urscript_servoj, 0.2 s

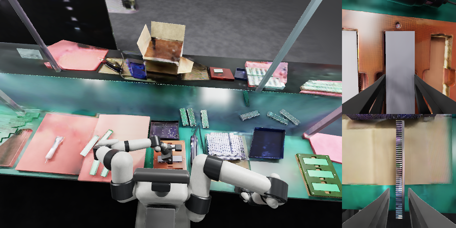R joints -31 104 -98 -102 74 -25 -4, 136 -468 62, 51 -1 -86, -1 -100 0, 28. L joints -37 36 -74 -115 22 56 -29, 275 -35 56, -16 -41 -90, -98 -7 21, 44. Camera -154 -23 1235, 56 0 -83, 4 -100 3
servoj([-0.5466, 1.8206, -1.7185, -1.7739, 1.2890, -0.4423, -0.0709]) # right
rq_move(174) # right
servoj([-0.6501, 0.6241, -1.2870, -2.0139, 0.3854, 0.9707, -0.5047]) # left
rq_move(132) # left

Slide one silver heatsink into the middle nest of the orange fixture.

servoj([-0.5315, 1.7987, -1.7167, -1.7535, 1.2969, -0.4575, -0.0626]) # right
rq_move(176) # right
servoj([-0.6507, 0.6137, -1.2834, -1.9999, 0.3828, 0.9708, -0.5106]) # left
rq_move(162) # left
